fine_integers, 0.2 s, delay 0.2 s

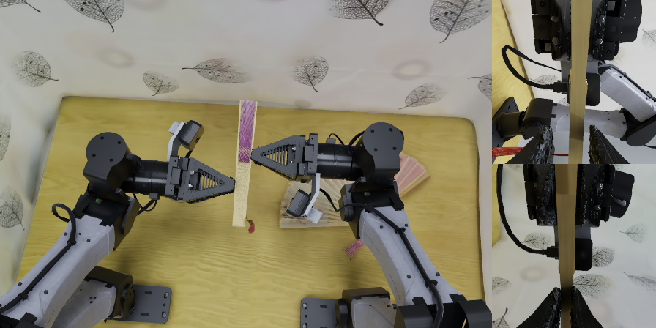R 235 -25 258, 1 100 -1, -19 1 98, 10. L 185 21 245, -3 -100 -1, -19 0 98, 26. Camera -16 -22 876, 35 2 -93, 7 -100 0
23486,-2535,25824,-1863,21277,21045,977,18474,2115,24513,15687,-1674,1269,2637

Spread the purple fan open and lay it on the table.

23476,-2536,25813,-1850,21284,21052,0,18766,2095,24812,15683,-1681,1428,2582
